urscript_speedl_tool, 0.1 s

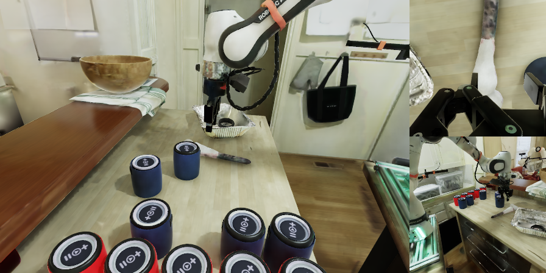R 34 312 693, -3 100 1, -26 0 -97, 56. Camera 440, 2 45 89, 100 -4 0

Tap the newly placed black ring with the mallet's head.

speedl(in_tool([0.000, -0.007, 0.043, 0.00, 0.00, 0.00]), a=5)
rq_move(86)
